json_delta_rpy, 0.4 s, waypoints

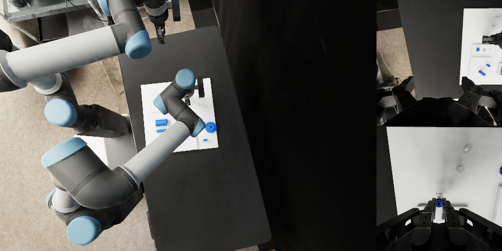R 554 227 57, 0 1 -100, -14 -99 -1, 12. L 510 454 301, 0 0 -100, -15 -99 0, 85. Camera 500 -19 1081, 2 9 -100, 97 -25 0

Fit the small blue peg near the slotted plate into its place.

{"right": {"position": {"x": -0.6, "y": 0.2, "z": -4.1}, "rotation": {"roll": -0.1, "pitch": 0.1, "yaw": 0.0}, "grip": 0.00}, "left": {"position": {"x": 0.1, "y": 0.0, "z": 0.2}, "rotation": {"roll": 0.0, "pitch": 0.0, "yaw": 0.1}}}
